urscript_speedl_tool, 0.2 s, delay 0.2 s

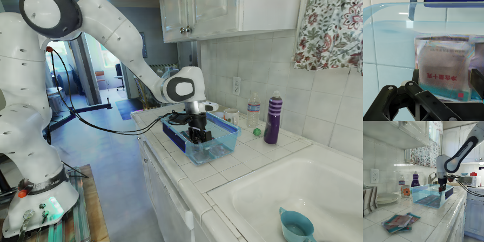R 54 411 639, 7 97 -22, -45 23 86, 72. Camera 438, -3 38 92, 100 7 0

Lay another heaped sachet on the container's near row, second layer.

speedl(in_tool([-0.032, 0.005, -0.229, 0.00, 0.00, 0.00]), a=5)
rq_move(46)
